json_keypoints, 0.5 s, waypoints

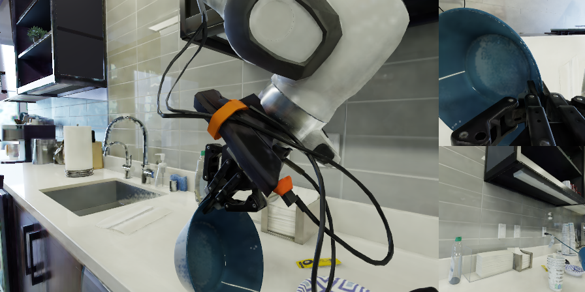R 370 -143 210, -6 66 -75, -2 75 66, 4. Camera 83 -418 341, 75 66 -9, 66 -75 1
{"arm": {"points": [377.8, -221.7, 300.3, 370.7, -152.0, 202.2, 370.3, -134.2, 217.7]}}

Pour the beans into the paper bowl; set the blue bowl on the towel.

{"arm": {"points": [334.9, -137.3, 302.3, 322.9, -77.6, 198.5, 319.5, -61.6, 210.0]}}
